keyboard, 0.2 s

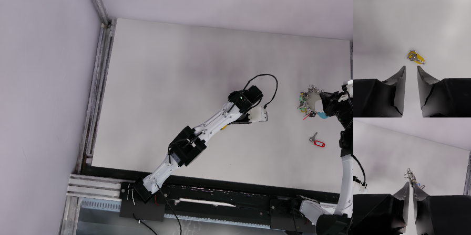R 518 1069 339, -24 36 90, 97 1 25, 2. L 225 1307 307, 20 98 -3, -2 -2 -100, 18. Camera 1369, 0 97 23, 100 0 0

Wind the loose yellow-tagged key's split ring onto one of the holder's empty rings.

R> x2 L> r1 w1
